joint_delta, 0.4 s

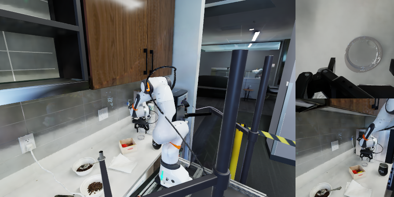R joints -20 20 -9 -128 5 148 35, 474 -270 64, 0 0 -100, 93 36 0, 84. Camera -380 715 771, 60 -76 -25, -79 -62 0

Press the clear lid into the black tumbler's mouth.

R502538502534509502506499
